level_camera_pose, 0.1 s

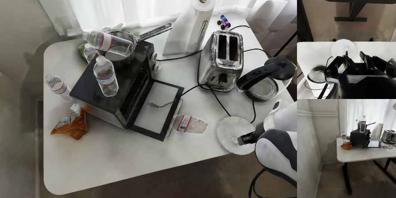R 367 712 150, -6 100 0, -97 -6 -23, 52. Camera 856, 0 91 41, 100 0 0
R592678287494600500403494477052

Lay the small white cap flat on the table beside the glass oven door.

R594687292498600500403498474052
